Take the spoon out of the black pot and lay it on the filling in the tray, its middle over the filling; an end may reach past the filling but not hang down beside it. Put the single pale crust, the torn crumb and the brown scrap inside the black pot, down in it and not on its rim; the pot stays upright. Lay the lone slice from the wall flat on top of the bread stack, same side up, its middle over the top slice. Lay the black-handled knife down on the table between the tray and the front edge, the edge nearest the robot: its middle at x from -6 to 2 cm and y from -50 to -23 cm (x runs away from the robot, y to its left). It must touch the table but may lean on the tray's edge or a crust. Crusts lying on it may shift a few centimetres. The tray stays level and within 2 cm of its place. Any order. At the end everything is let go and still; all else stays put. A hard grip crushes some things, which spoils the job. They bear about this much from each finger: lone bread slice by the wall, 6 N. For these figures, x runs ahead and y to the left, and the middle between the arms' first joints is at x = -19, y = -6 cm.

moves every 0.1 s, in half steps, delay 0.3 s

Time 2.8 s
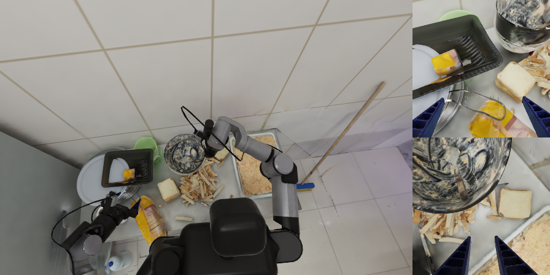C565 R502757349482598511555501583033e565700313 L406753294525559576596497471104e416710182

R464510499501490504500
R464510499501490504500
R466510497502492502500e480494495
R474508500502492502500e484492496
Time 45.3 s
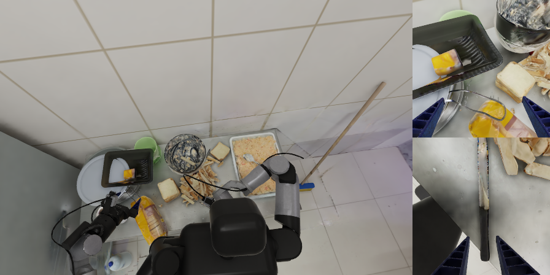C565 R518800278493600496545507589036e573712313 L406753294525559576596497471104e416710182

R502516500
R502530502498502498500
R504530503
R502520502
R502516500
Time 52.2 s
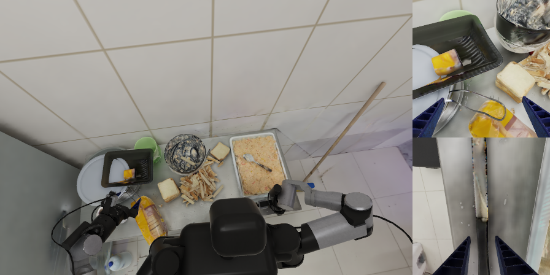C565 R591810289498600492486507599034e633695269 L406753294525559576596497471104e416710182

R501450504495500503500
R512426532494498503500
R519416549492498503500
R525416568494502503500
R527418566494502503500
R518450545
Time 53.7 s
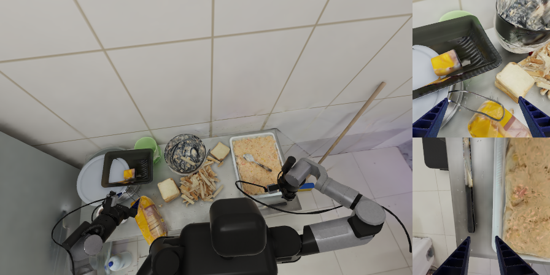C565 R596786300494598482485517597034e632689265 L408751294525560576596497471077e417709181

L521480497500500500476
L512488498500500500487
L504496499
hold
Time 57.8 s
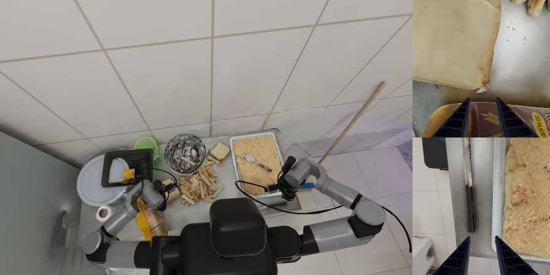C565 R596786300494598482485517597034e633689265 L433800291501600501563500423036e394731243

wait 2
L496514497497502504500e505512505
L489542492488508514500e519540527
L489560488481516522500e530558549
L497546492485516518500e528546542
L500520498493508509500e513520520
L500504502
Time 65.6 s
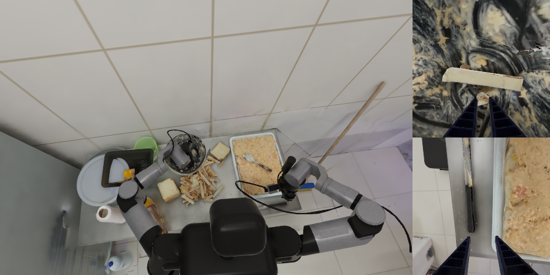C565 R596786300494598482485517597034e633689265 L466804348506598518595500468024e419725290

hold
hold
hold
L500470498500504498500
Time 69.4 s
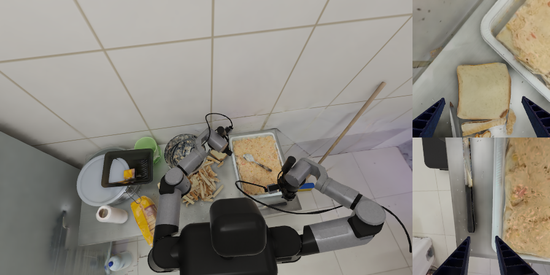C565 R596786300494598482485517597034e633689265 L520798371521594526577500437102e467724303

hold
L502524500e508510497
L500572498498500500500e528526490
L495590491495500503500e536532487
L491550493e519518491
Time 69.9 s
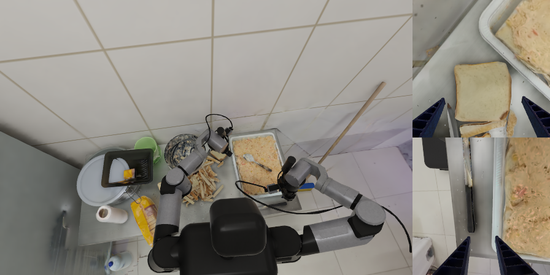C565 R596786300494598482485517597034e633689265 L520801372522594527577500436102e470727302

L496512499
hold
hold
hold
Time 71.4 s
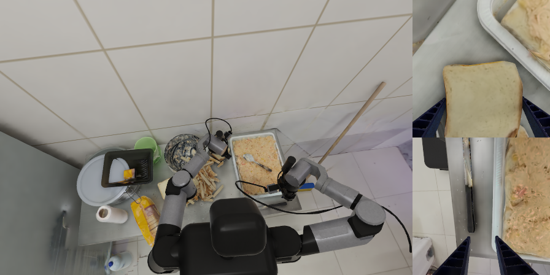C565 R596786300494598482485517597034e633689265 L519810371521595525577500437097e473729301

hold
hold
hold
hold
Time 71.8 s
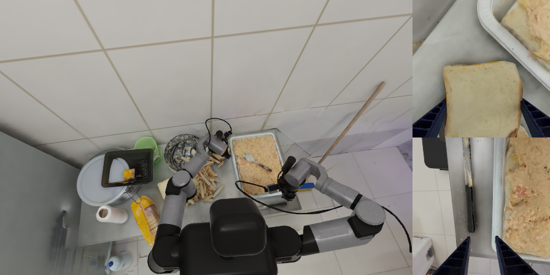C565 R596786300494598482485517597034e633689265 L519810371521595525577500437092e473729301

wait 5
L500478498
L500456498
L504434488
L510426473
L515420448
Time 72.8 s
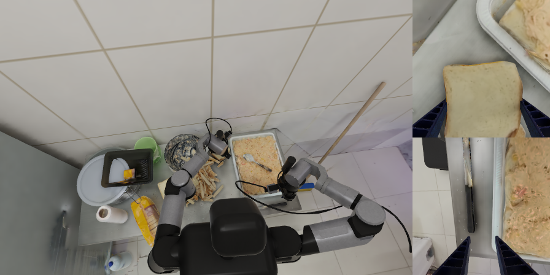C565 R596786300494598482485517597034e633689265 L519804370520595525578500437092e469727302

L518418426
L522420416
L522422414
L520420414
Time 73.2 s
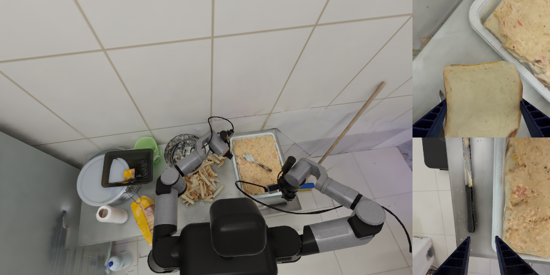C565 R596786300494598482485517597034e633689265 L521790361520595525579500438092e460723304

L518420416
L518422416e487448504
L518422416e494438503
L513422417
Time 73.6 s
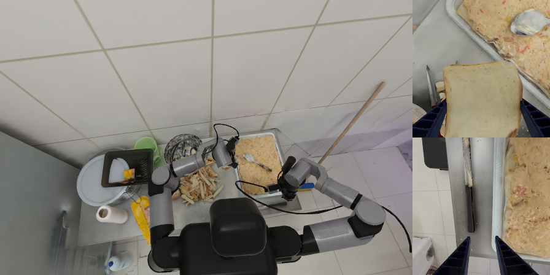C565 R596786300494598482485517597034e633689265 L525774343520595525578500438092e454717305

L515422417
L511454453
L504488486e498476498
Le494484499
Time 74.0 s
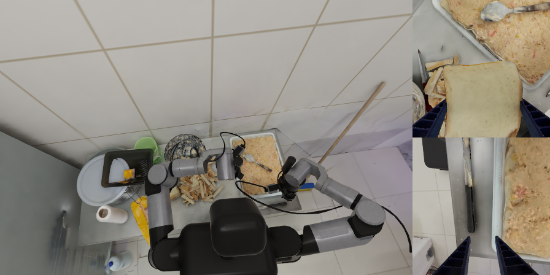C565 R596786300494598482485517597034e633689265 L528758325520595525578500438092e454708305

L496500501
hold
hold
hold
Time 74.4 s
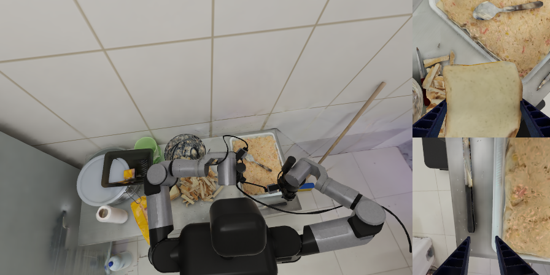C565 R596786300494598482485517597034e633689265 L529756324521595525577500437092e453704305

hold
L490502499498496500500e490500499
L466502495495486495500e466504497
L435504489491474493500e435510491
L408506481487464492500e410512481
L387512468485456494500e393512469
L369518454484452496500e381512453
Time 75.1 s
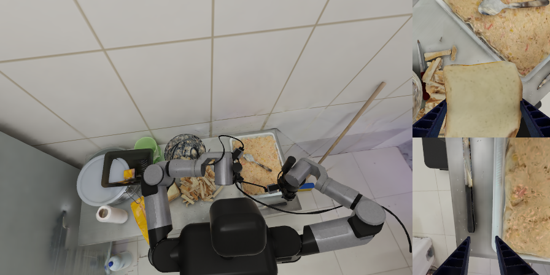C565 R596786300494598482485517597034e633689265 L522757323521595524584495446092e446705303

L361524438486450500500e379508439
L359530426485448506500e387502428
L366530415486450510500e402494422
L379528413488456513500e418490420
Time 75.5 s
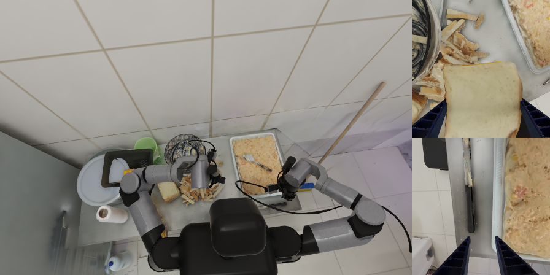C565 R596786300494598482485517597034e633689265 L492761311514597518598489486092e422706292

L398524419490464513500e435486428
L424518435494472511500e457486444
L457510460497484508500e476490466
L484504484499494504500e493496489
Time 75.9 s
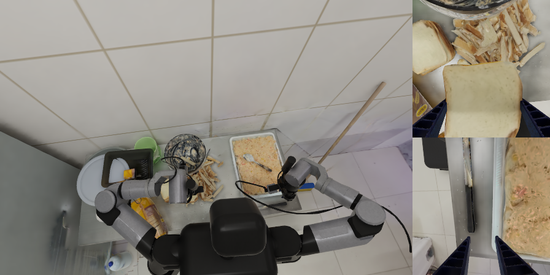C565 R596786300494598482485517597034e633689265 L470766296502599513599496516092e407705281

hold
hold
hold
hold
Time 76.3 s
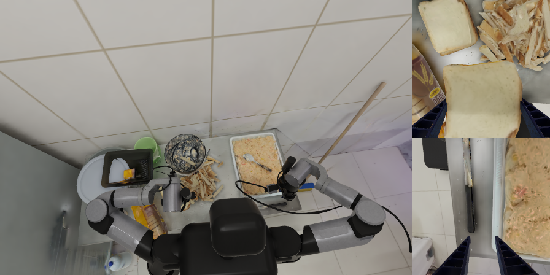C565 R596786300494598482485517597034e633689265 L464768291497599511597500523092e403703275

L499504508500498500500e498500498
L494520525504492499500e495502493
L484542546508484499500e490504484
L468562556510480501500e487504478
L451574560512478504500e483506473
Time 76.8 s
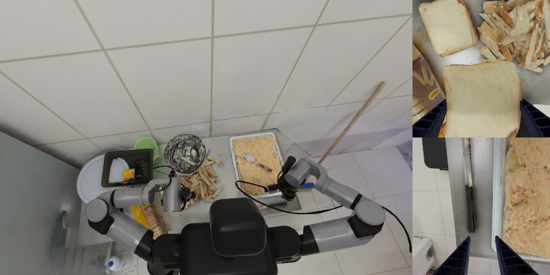C565 R596786300494598482485517597034e633689265 L464769294498599514597499525092e402704274

L434580553513480506500e482506471
L425580544513484508500e482504469
L425572530509488509500e485502474
L437556516507492509500e491502481
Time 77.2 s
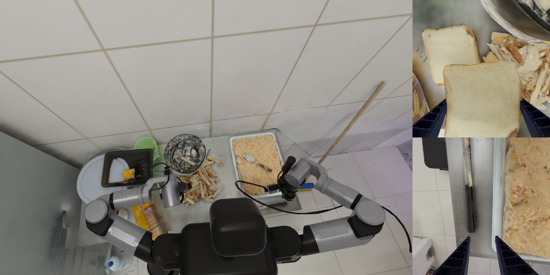C565 R596786300494598482485517597034e633689265 L455783307493597524592497538092e399705270

L459536506503496506500e494500487
L482516498e497500494
L494504501
hold
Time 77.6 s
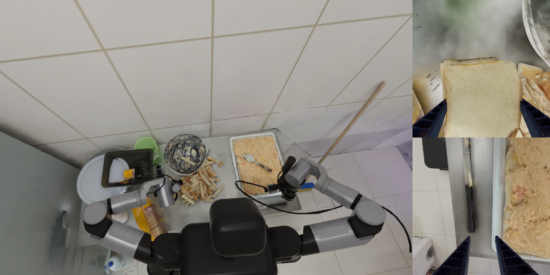C565 R596786300494598482485517597034e633689265 L443795312486595529590500543091e397705266

hold
hold
hold
L500498502500500500512
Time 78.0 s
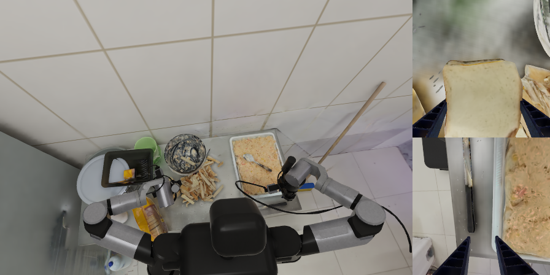C565 R596786300494598482485517597034e633689265 L442795312486595529590500543091e397705265

L500500500500500500512
L500500500500500500507
hold
hold
hold
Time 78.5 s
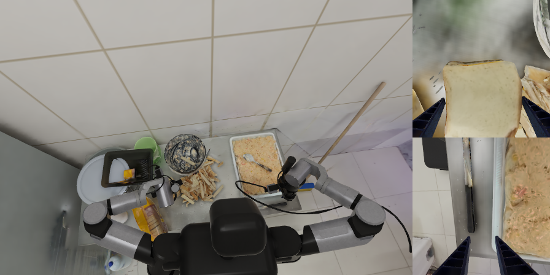C565 R596786300494598482485517597034e633689265 L442795312486595529590500543103e397704265

L500478498498500498500
L502458498
L507430505496500497500
L514416504492502497500
L514406512496500497500
L517408510495500495500
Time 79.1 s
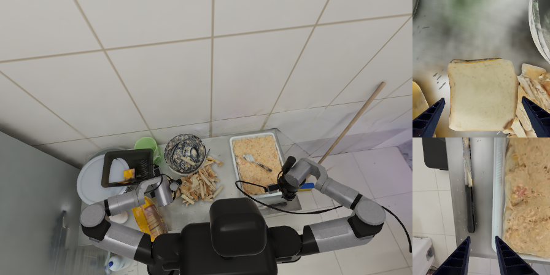C565 R596786300494598482485517597034e633689265 L443788310488596525590500543103e397701264

L511446510
L501482510
hold
hold
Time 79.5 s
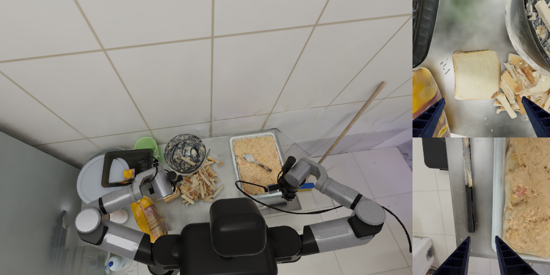C565 R596786300494598482485517597034e633689265 L446771312491597521590499543103e398695264

hold
hold
hold
hold
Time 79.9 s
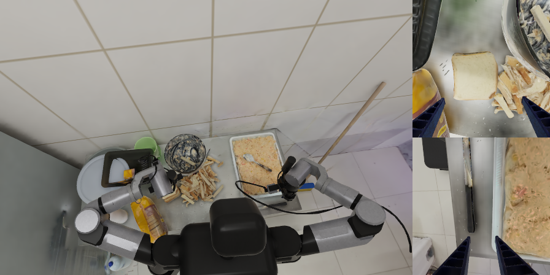C565 R596786300494598482485517597034e633689265 L446771312490597521590499543103e398695264

hold
hold
hold
hold
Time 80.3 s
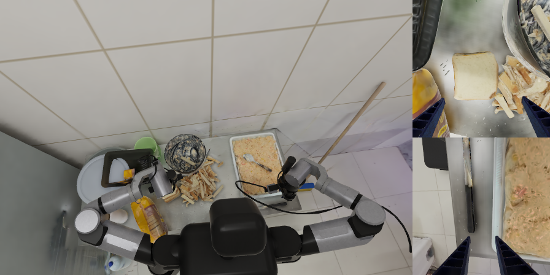C565 R596786300494598482485517597034e633689265 L446771312490597521590500543103e398695264

hold
hold
hold
hold
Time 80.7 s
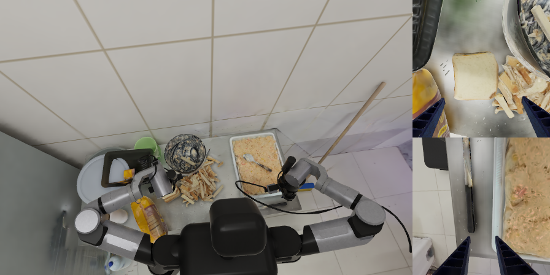C565 R596786300494598482485517597034e633689265 L446771312490597521590500543103e398695264

done
